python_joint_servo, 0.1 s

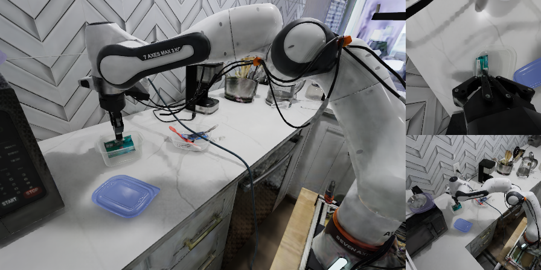R joints -10 41 38 -72 -27 110 -38, 721 204 73, 6 -1 -100, -91 40 -6, 0. Camera 155 508 446, 49 -70 -52, -80 -60 5
arm.servo_j([-0.168, 0.721, 0.672, -1.249, -0.475, 1.917, -0.665])
arm.gripper.move(0.000)

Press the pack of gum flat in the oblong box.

arm.servo_j([-0.145, 0.743, 0.665, -1.198, -0.489, 1.888, -0.690])
